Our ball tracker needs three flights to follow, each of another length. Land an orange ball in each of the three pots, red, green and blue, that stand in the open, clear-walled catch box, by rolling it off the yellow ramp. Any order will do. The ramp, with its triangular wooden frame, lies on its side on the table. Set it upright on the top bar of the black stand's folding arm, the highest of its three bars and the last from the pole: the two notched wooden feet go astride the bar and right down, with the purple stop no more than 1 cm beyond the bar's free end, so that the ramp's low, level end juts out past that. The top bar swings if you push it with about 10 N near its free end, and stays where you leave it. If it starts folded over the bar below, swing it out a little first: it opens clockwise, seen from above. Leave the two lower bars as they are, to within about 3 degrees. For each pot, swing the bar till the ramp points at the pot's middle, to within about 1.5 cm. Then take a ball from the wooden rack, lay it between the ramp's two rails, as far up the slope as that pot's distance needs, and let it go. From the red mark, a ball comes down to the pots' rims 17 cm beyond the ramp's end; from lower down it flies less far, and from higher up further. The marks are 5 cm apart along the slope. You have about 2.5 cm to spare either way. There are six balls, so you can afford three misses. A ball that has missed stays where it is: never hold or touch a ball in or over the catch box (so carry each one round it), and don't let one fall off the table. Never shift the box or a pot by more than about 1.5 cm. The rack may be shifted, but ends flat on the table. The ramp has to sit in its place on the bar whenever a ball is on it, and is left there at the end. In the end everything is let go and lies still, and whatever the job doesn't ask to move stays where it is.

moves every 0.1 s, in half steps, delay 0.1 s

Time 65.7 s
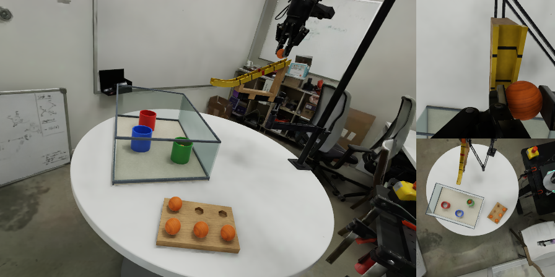C526 R566501453498600502543502410034e605416338

R494526505495500496490
R497518498
R501504498
R504498498
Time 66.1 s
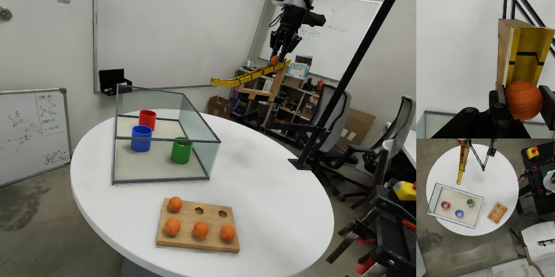C526 R564505454499600501544501410034e603420342

R506498499
R506498499
R506498499
R506498499
R506498499
R504498498
R504498498
R504498498
R504498498
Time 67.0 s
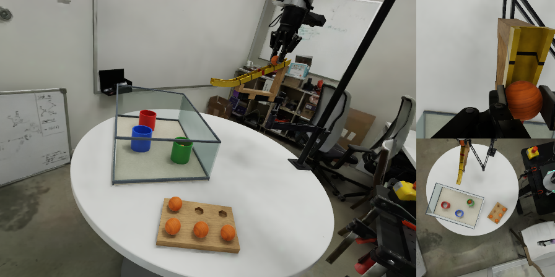C526 R565505454499600500544500410034e603420342

R503498500
hold
hold
hold
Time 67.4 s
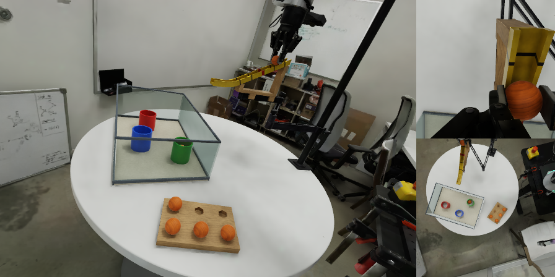C526 R565505454500600500544500410034e603421342

hold
R501498498501500498521
R501498498501500498521
R501498498501500498521
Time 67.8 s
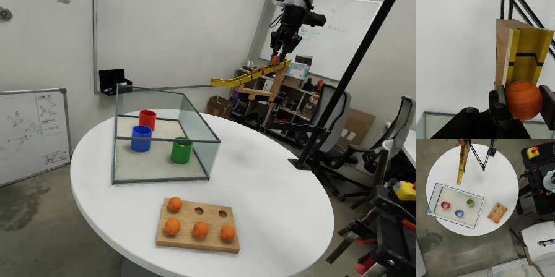C526 R565505454500600500543500410041e603421342

R500498500501500498514
R498498499501500498505
hold
R497498498
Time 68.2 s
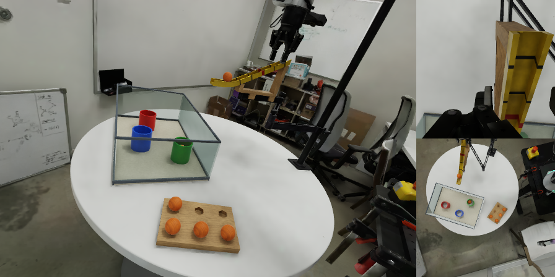C526 R565505454500600500543500410055e603421342

R497498498
hold
hold
hold
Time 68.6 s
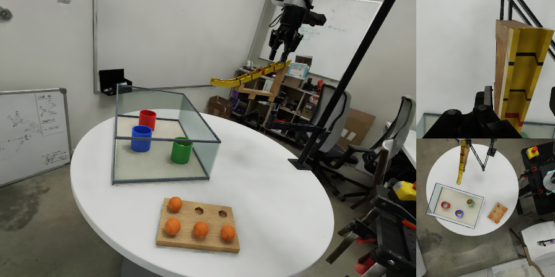C526 R565505454501600500543500410055e603421342

hold
hold
hold
hold
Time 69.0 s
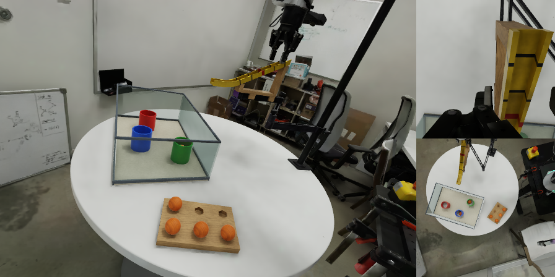C526 R565505454501600500543500410055e603421342

hold
hold
hold
hold
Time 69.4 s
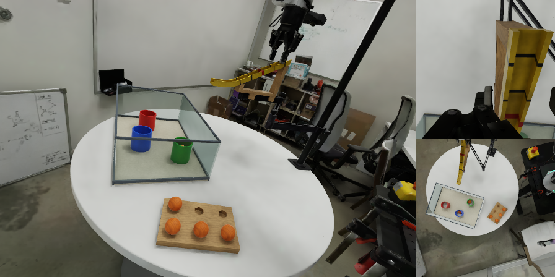C526 R565505454501600500543500410055e603420342

hold
hold
hold
hold
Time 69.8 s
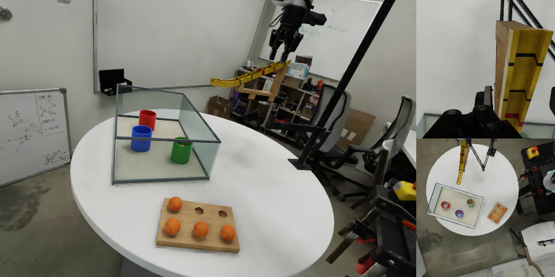C526 R565505454501600500543500410055e603420342

hold
hold
hold
hold
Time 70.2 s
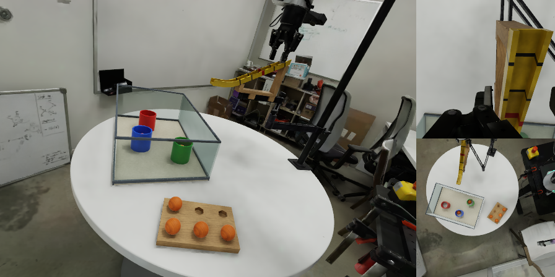C526 R565505454501600500543500410055e603420342

hold
hold
hold
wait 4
R482504491500500500510
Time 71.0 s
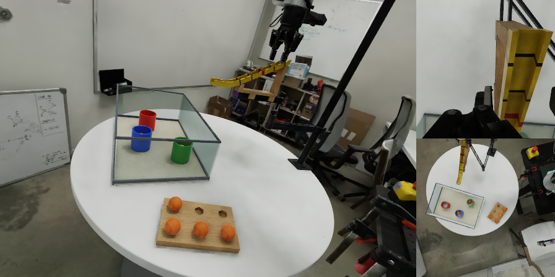C526 R565505454500600500543500410055e603420341

R462508483500500500510
R423522465500500500507
R391534451
R367548440495500506500
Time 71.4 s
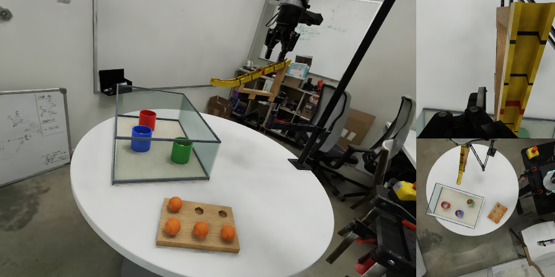C526 R556507450500600500543500410065e601420340

R357556437493500512500
R354564440489502524500
R355572445485504532500
R367574453486504527500
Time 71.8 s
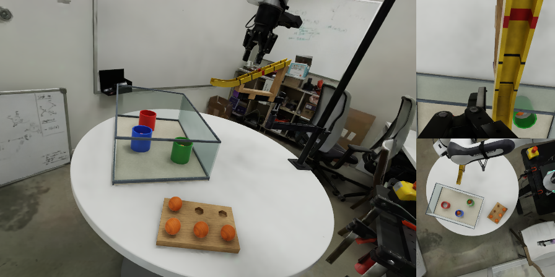C526 R533514438490599496544500410065e596422338

R378574458490504520500
R404564471493504512500
R424554481497502508500
R452534496
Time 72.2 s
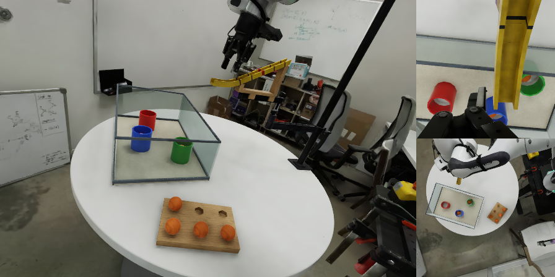C526 R518524430483598492544500410065e592425338

R473518509
R485530516
R489548517
R489566517
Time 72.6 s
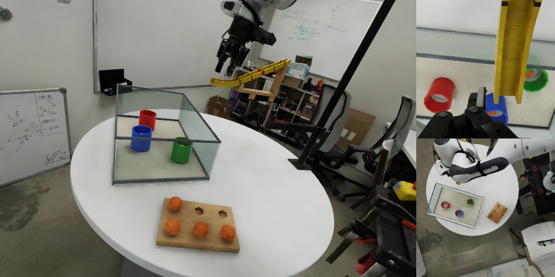C526 R516527429483598492544500410065e590427339

R491576515e493542532
R490560513e495536529
R493538512
R493518532499504502500
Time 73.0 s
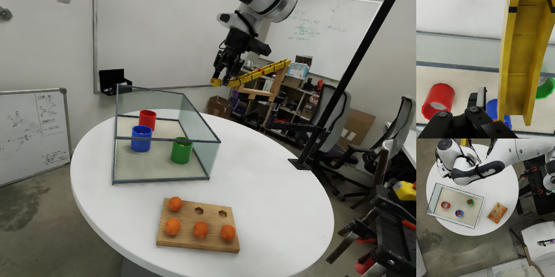C526 R515536429482598492543500410065e589430341

R486506550499506502500
R479504570499512502500
R473508583497516500500
R474514589496520499500
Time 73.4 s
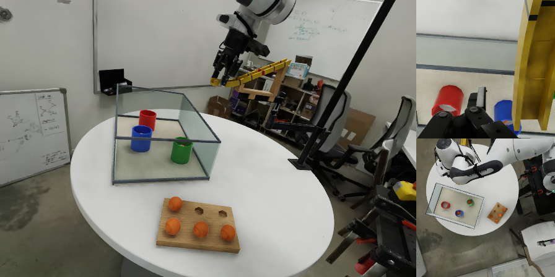C526 R513534435481598494539502408065e589434343

R476516593496522499500
R478518600497524500500
R479518608500526500500
R483518606502526501500
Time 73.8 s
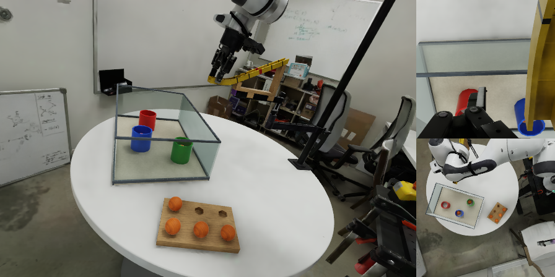C526 R511534443481598493528499404065e587445349

R489516603502524501500
R496516580503516500500
R499514563504510501500
R499510547507504501500
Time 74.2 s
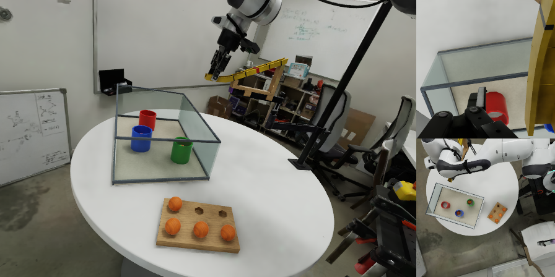C526 R509535452480598494518498402065e587458355

R503510532
R504512524
R505512519
R504508518
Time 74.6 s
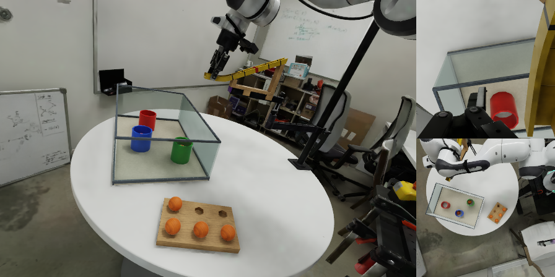C526 R509537454481598495517498401065e588465356

R498498516
R493486512e502518504
R487476510505498504500e502508501
R487472507504498505500
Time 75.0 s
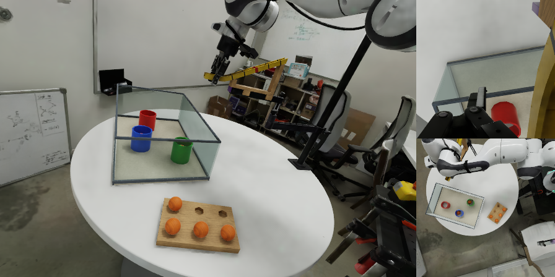C526 R511540455482598495517498402065e588469358

R487474507504500505500
R488478506
R489486501
R494494498
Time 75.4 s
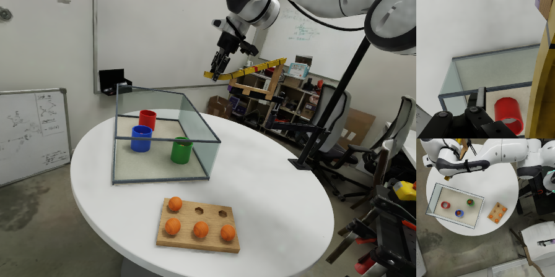C526 R510536456480598497517500401065e589470358

R497502498e497490498
R500506497
R501506498e497490498
R501506498e497490498
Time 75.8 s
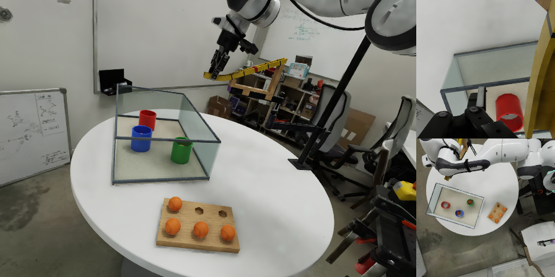C526 R509536456480598497517500401065e589470358

R501506498e497488498
R498504499e495488496
R498504499
R498504499
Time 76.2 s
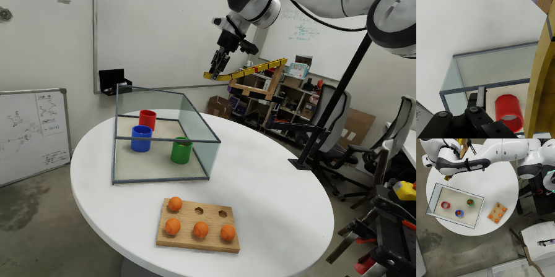C526 R509536456480598496517500401065e589470358

R498504499
hold
R499502484
R502502471
R506494466
R513482460
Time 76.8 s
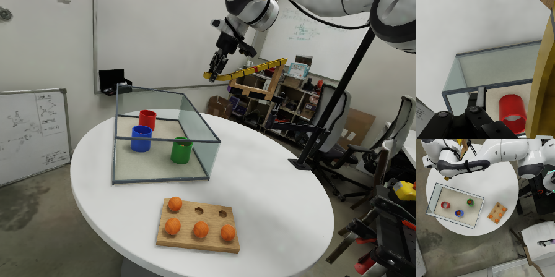C526 R508539456479598499516502401065e588466357

R517450465494496498500
R515428474496496499500
R517398452496496499488
R519380421495494496488
